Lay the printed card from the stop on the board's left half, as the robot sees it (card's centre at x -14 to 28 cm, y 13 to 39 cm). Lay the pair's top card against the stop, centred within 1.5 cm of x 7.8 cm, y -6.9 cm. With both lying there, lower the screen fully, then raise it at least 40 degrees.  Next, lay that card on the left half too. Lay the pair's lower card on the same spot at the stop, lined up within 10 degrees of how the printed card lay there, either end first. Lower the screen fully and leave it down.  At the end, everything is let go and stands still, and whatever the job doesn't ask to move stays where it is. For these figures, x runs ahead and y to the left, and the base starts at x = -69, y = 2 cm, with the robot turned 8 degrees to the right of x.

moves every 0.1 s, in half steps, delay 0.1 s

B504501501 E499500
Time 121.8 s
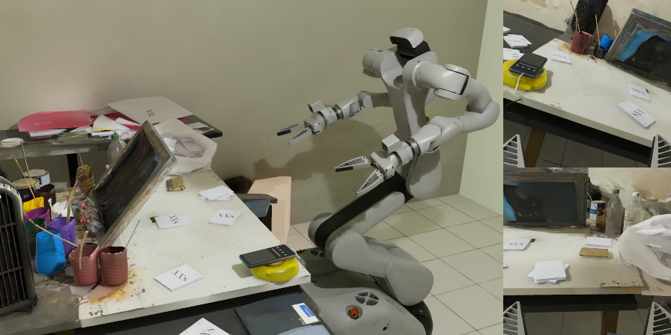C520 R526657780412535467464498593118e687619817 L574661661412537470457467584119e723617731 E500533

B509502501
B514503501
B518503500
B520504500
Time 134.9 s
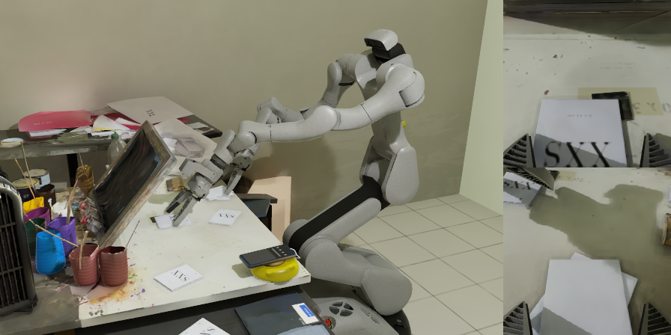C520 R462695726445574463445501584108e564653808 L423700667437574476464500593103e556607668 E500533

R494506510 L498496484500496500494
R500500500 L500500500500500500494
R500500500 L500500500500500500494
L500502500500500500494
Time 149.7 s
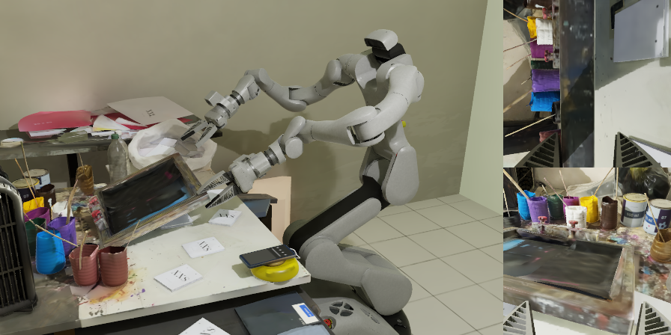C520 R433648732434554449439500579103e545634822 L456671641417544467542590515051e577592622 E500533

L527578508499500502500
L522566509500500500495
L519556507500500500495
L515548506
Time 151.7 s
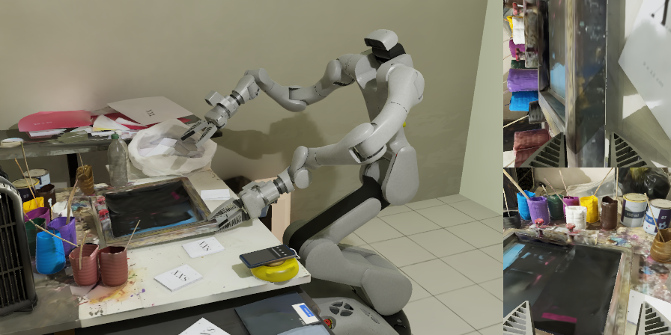C520 R433648732434554449439500579103e545634822 L461693643415539466537592514040e577607627 E500533

L502506501501500498494
L503504499500500500495
L502504501
L502504501
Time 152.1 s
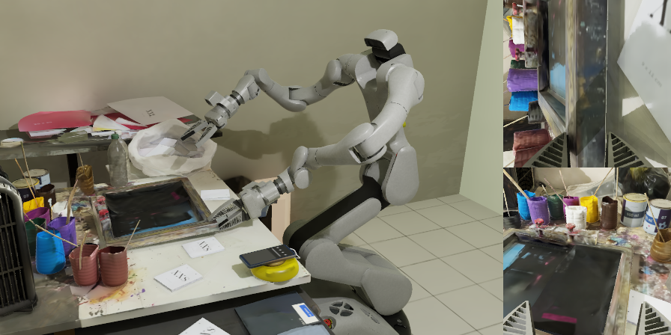C520 R433648732434554449439500579103e545634822 L462694643415540466537592514035e577607627 E500533

L502504501501500498507
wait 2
L503504499
L503504499
L502504501
L502504501
L503504499
L503506499
L502508501
L502510501
L503512499
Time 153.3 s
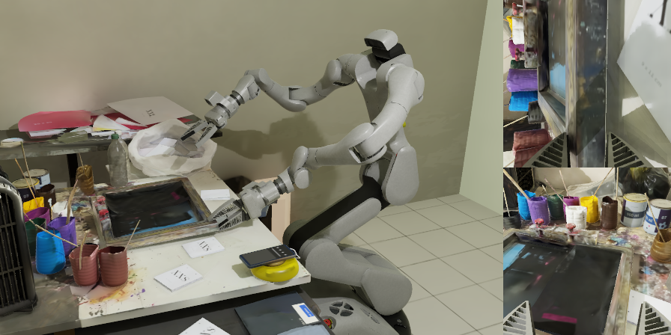C520 R433648732434554449439500579103e545634822 L462694643415540466537592514035e577607627 E500533

L500500500
hold
hold
hold
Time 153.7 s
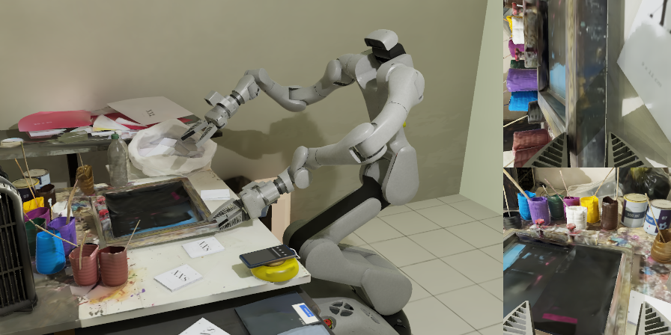C520 R433648732434554449439500579103e545634822 L462694643415540466537592514035e577607627 E500533

hold
L500504500
L500508500
L502508501
L500500500
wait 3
L500498500
L500492500
L501486498499500502514
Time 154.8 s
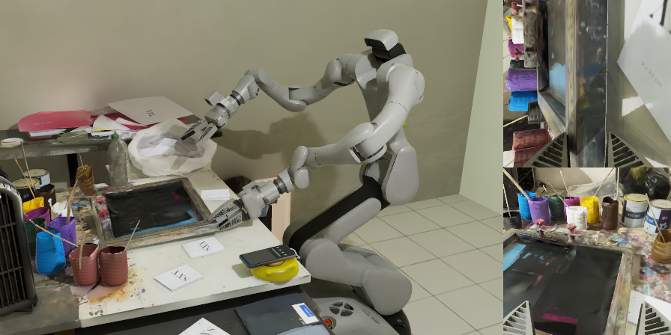C520 R433648732434554448439500579103e545634822 L462693643415540466538592514035e577606627 E500533

L501482496499500504506
L497462492498498506505
L492442493498498506500
L484420492495500507500
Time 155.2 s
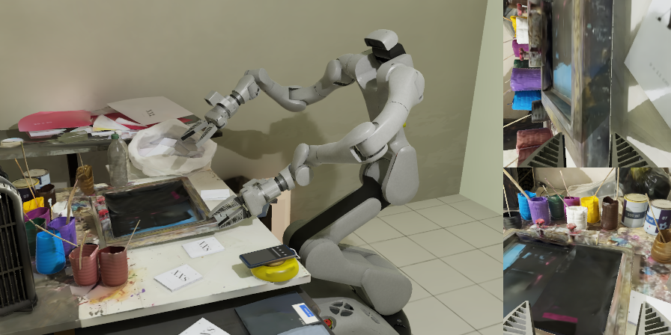C520 R433648732434554448439500579103e545634822 L462690643415539466537592514044e578605626 E500533

L477406487495500507500
L468394483499500504505
L462384481499500502505e488412487
L451376476500498500500e484398492
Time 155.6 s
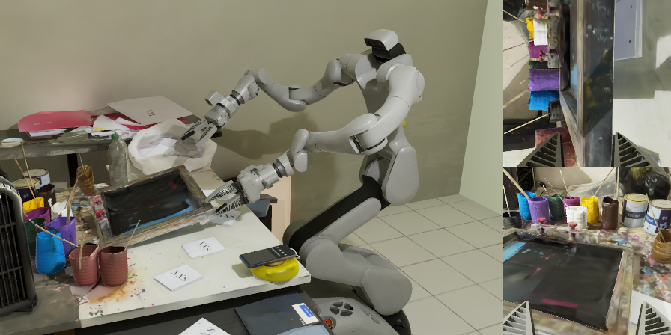C520 R433648732434554448439500579103e545634822 L460676643415540466537592514048e577595623 E500533

L442368473498498499500
L436368472498500499500
L432376471501500498500
L424380470501500498500
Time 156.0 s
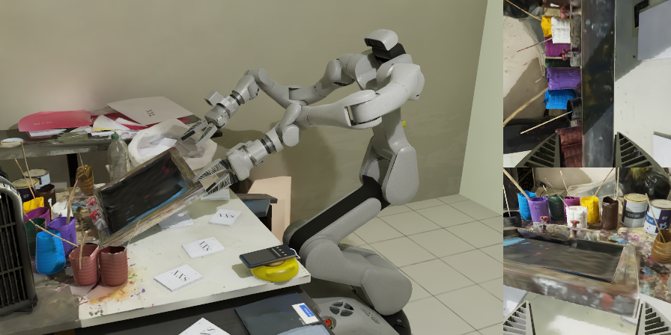C520 R433648732434554448439500579103e545634822 L451656638417545466542589516050e575576623 E500533

L419384470501500496500
L413388470501500496500
L409388469501502496500
L443424482
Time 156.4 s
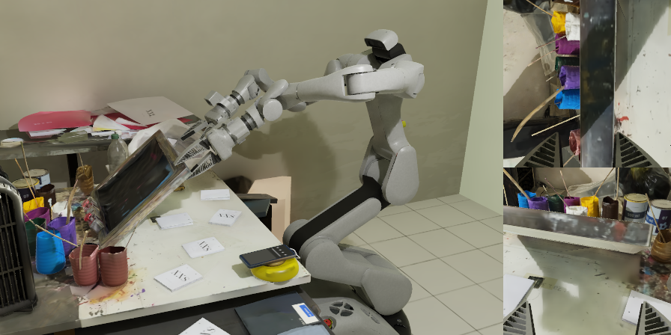C520 R433648732434554448439500579103e545634822 L437640632422553468549585519050e573559629 E500533

L472454493
L491484501
L492488499
L492488499
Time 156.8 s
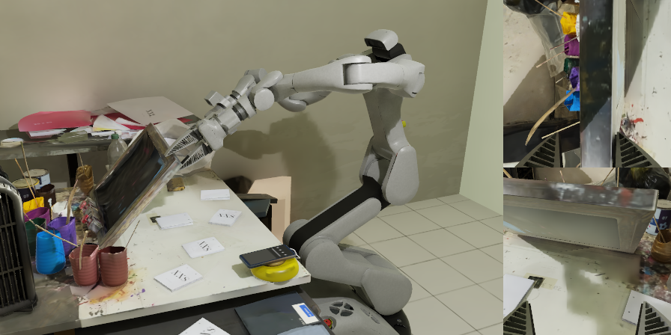C520 R433648732434554448439500579103e545634822 L433634631421553468549585519050e572554632 E500533

L492488499
L494490500
L496494500
L498496499
hold
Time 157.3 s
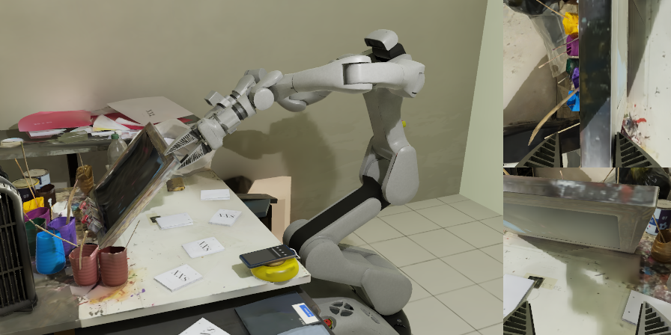C520 R433648732434554448439500579103e545634822 L432633631421552468549585518050e572554632 E500533

hold
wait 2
R507510498500504500500 L525494514505498498511
R512520496501508498500 L552490527509498495511
R519524490501508498500 L568496529510496491507
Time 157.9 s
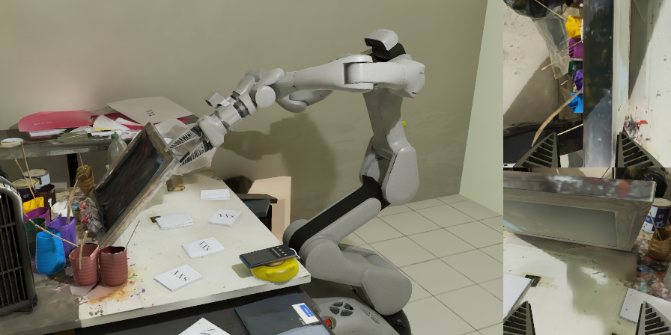C520 R433649732432555451441500581103e545635821 L435630633421552469549585520057e573553630 E500533

R514516493e508498512 L546502514507496494500
R521522489501504498500e511498515 L530526523514494503510
R516522498502510501500 L528552537527490508509
R518522492501506498500 L531568530523490502505
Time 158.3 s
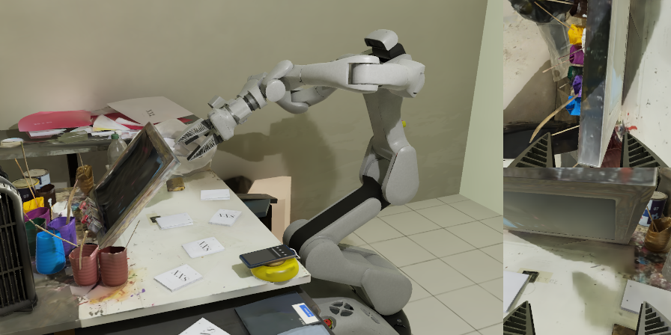C520 R436653732430555455445499584103e548637821 L441628640420552472545585528067e577554626 E500533

R520522488499506497500 L528578526523490502509
R521528489501510498500 L523578539529490507508e500566483
R522522487498508499500 L525576529522492500500e499540491
R520520487498508499500 L517560534522494504509
